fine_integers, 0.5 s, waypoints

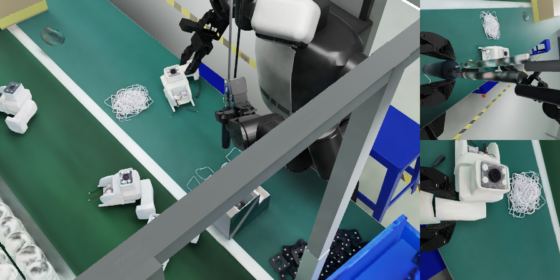R 14 -543 47, 51 -21 -83, -38 -92 0, 43. L 159 -146 252, -33 -70 -63, -90 43 0, 34. Camera 928 627 1545, -40 -45 -80, -74 67 0
1423,-54326,4733,28479,-5682,8597,4340,15900,-14573,25209,12410,-19699,5862,3441

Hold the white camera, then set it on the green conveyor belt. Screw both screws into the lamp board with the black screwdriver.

3111,-52889,7101,29150,-3741,8729,0,16261,-11943,28321,12459,-19662,5910,0
